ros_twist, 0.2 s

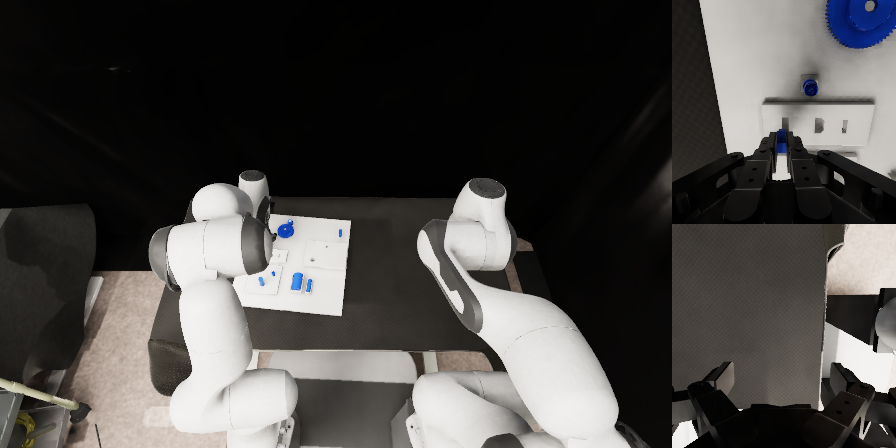R 320 -251 308, -3 1 -100, -100 1 3, 85. L 544 309 58, -15 8 -99, -10 -99 -7, 9. Camera -154 41 1202, 57 0 -82, 0 -100 0

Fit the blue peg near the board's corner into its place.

right_twist: {linear: {x: 0.000, y: 0.000, z: 0.000}, angular: {x: 0.00, y: 0.00, z: 0.00}}
right_gripper: {position: 0.085}
left_twist: {linear: {x: -0.001, y: 0.000, z: -0.017}, angular: {x: 0.00, y: 0.00, z: 0.00}}
left_gripper: {position: 0.000}
